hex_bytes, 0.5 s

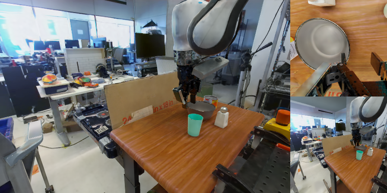R 174 216 522, 17 97 15, -79 23 -57, 46. Camera 294, 0 33 94, 100 1 0

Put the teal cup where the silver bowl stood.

9E79B373265B80E7ED1C7
